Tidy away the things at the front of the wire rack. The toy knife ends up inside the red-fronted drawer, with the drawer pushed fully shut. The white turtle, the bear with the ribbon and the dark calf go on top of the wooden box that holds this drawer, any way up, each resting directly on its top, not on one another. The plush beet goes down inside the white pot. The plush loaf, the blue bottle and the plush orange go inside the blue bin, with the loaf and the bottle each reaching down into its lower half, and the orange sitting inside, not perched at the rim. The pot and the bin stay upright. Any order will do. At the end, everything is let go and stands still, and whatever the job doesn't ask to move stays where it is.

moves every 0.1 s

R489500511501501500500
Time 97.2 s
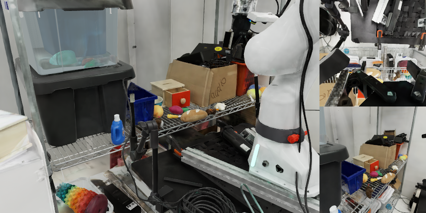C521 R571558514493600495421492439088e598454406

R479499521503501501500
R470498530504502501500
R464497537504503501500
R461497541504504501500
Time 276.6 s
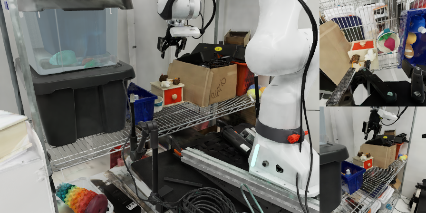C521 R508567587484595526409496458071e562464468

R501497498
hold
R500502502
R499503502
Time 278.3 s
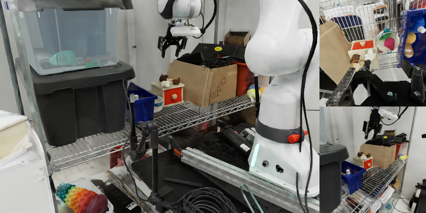C521 R508567586483595527409496458071e562463467

hold
hold
hold
hold
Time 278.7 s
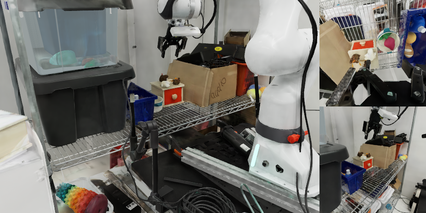C521 R508567587483595527409496458071e562463467

hold
hold
hold
hold
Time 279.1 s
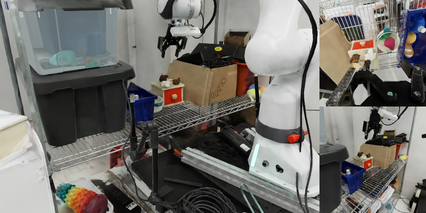C521 R508567587483595527409496458071e562463467

hold
hold
hold
hold
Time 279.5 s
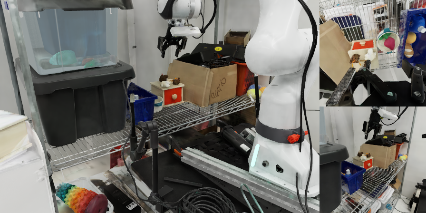C521 R508567587483595527409496458071e562463467

done
